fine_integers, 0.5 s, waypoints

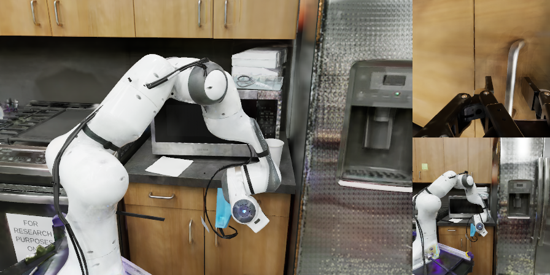R 650 -45 -99, 79 40 -47, 42 21 88, 40. Camera -383 -598 608, 76 55 -35, 59 -81 0
65017,-4479,-9929,12052,19732,11868,3998

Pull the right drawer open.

64858,-4388,-9642,12028,19744,11890,3982
